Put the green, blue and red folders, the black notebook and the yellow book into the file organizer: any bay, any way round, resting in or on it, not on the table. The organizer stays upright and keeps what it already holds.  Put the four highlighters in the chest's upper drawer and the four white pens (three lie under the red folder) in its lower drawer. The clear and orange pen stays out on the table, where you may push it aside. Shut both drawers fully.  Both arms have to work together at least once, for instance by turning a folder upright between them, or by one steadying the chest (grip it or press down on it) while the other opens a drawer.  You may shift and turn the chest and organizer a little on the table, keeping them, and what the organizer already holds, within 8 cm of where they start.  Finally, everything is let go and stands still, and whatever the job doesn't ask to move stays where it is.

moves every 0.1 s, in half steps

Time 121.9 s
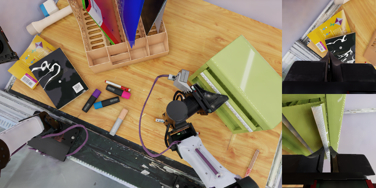C581 R567643273581504558508400496016 L390650306484590540593500538000

R511544458476518494490
R510544454478518496490
R510536451480518496490
R509526449486518496490
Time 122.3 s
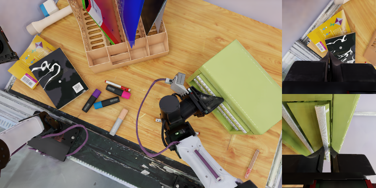C581 R566649272580511559511401504017 L390650306484590540593500538000

R509518449489518497490
R511514452492518497490
R511512452493518495490
R514508455495516494490
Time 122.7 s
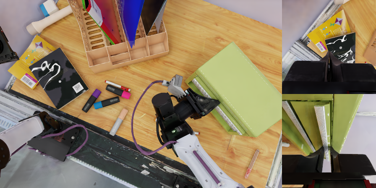C581 R564651270580517557516402508018 L390650306484590540593500538000

R515504460495516494490
R515502463495516491490
R513502464496514490490
R515500465498512489490
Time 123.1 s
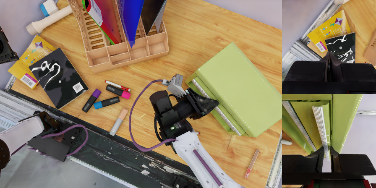C581 R563652269580521556519402509019 L390650306484590540593500538000

R515498468498512486490
R515498468498512486490
R515498468498512486490
R516498470499512484490
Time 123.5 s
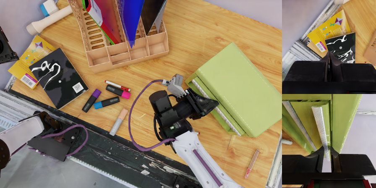C581 R563652269580522556520402509019 L390650306484590540593500538000

R517498468499512484490
R516498470499512484490
R516498470499512484490
R517498471499512484490
